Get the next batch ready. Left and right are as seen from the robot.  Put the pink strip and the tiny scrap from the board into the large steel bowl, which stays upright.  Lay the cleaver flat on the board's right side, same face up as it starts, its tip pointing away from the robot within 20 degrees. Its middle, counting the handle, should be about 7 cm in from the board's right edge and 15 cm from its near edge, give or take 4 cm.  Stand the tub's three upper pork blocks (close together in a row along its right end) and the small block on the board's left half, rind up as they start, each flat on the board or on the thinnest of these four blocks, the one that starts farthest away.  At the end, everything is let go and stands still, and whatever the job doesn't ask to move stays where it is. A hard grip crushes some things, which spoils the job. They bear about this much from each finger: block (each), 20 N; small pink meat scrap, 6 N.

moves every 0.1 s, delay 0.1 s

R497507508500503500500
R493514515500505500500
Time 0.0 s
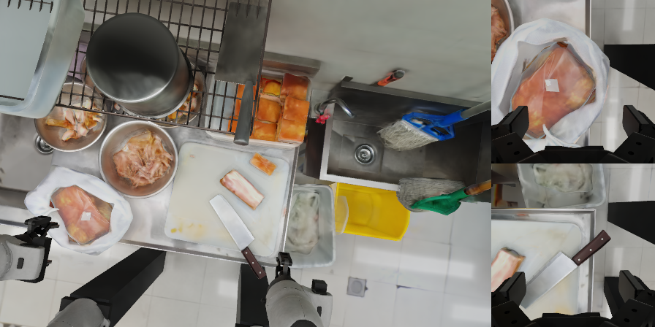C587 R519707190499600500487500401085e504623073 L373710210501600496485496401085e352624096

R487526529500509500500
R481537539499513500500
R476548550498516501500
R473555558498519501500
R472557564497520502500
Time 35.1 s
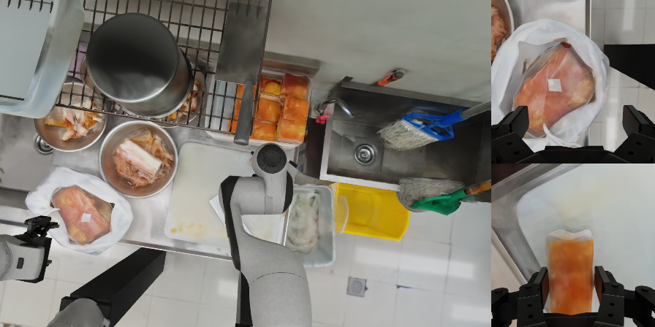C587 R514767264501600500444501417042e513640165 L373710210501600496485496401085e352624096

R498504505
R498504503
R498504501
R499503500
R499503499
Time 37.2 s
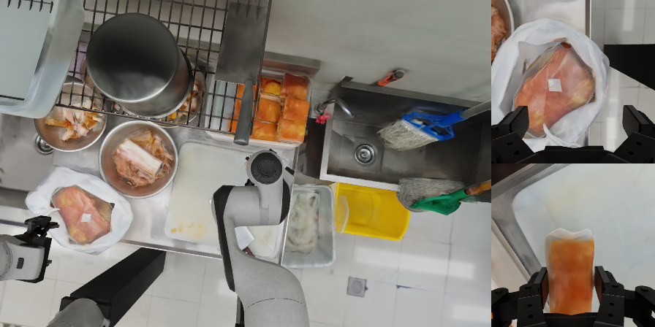C587 R510756260500600503443503418042e512633157 L373710210501600496485496401085e352624096

R501503502
R500504503
R500504504
R500503505
R500503505
R500503505
R500502505
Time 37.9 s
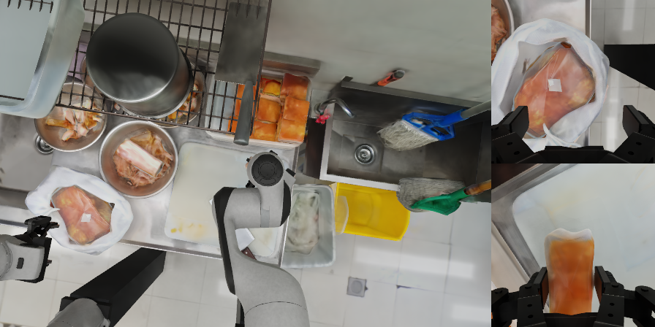C587 R511756259501600503443503418042e512632156 L373710210501600496485496401085e352624096

R500502505
R500500504
R500500503
R500499502
hold
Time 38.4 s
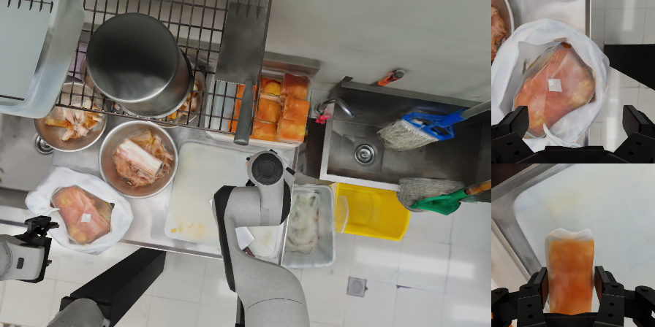C587 R511756261500600504443503418042e512633157 L373710210501600496485496401085e352624096

hold
hold
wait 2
R493500495500494500500
R487500492499489500500
R476500486499480500500
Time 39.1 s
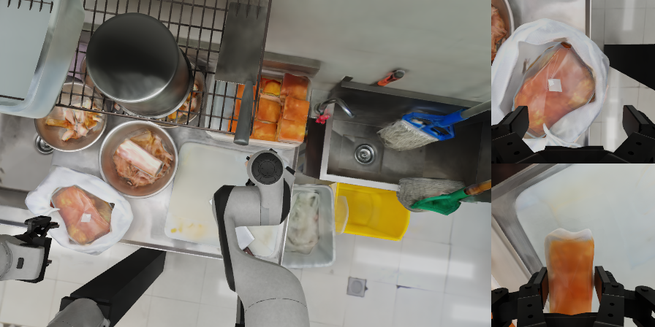C587 R510756261500600504444503417042e511633157 L373710210501600496485496401085e352624096

R467500480499473500500
R459500473499466500500
R456498468500462499500
R455495465500459499500
R456493464501458498500
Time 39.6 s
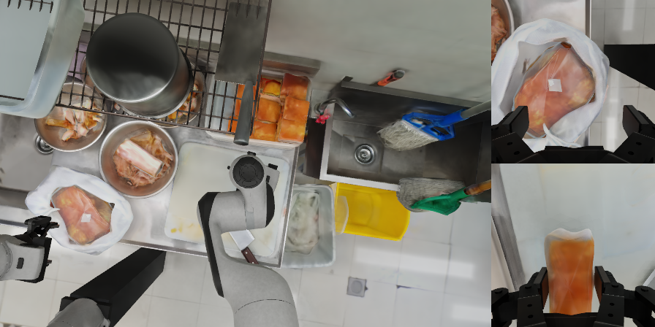C587 R496758256498600502475501403042e509632156 L373710210501600496485496401085e352624096

R457493464501458498500
R458493465502458498500
R459494465502457498500
R460495465502457498500
R460495465501457497500
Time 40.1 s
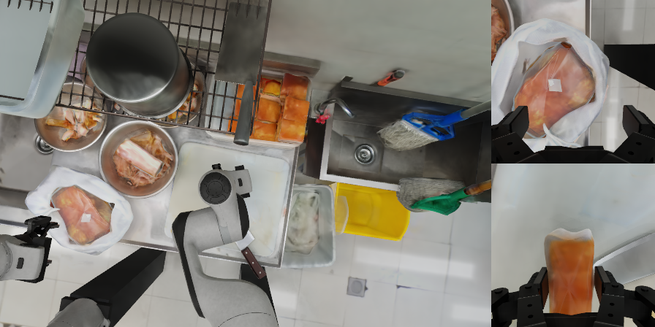C587 R477757246497600500526501403042e506629152 L373710210501600496485496401085e352624096

R460495466502457497500
R460495467502457497500
R460495467502457498500
R461495468502457498500
R461496468502457498500
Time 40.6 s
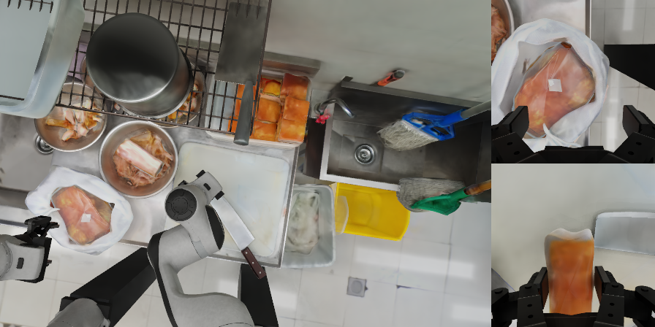C587 R457757235497600498574501433042e502627149 L373710210501600496485496401085e352624096

R463496469502458497500
R464497470502459497500
R471506474502465497500
R477515478502471497500
R489526485502480498500
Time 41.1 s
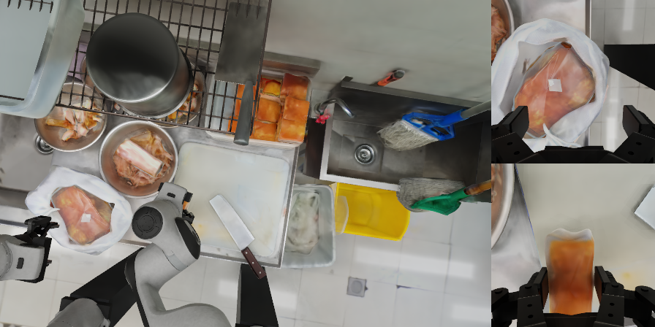C587 R443757226499600499595501469042e499627148 L373710210501600496485496401085e352624096

R496534491501487499500
R501532496501492500500
R503527499501495500500
R503516500501496500500
R502507500502497499500
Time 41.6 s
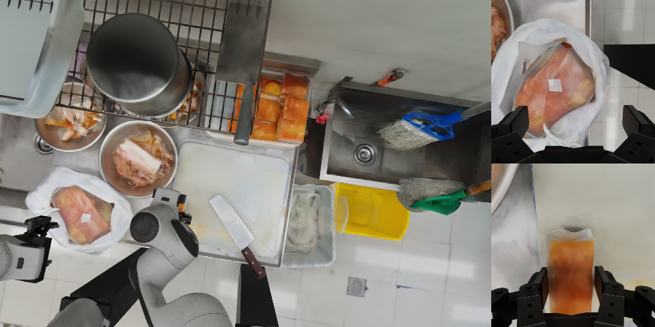C587 R441767223499600498598501480042e498630153 L373710210501600496485496401085e352624096

R502503500502497499518
R502503500502497499518
R502503500501497499515
R502503499501498499507
R502503499
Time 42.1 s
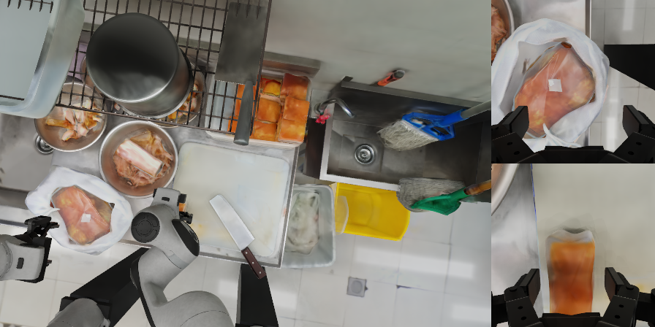C587 R441767224499600499598500481060e498631153 L373710210501600496485496401085e352624096

R501503498
R501502498
R501502498
R501501498
hold
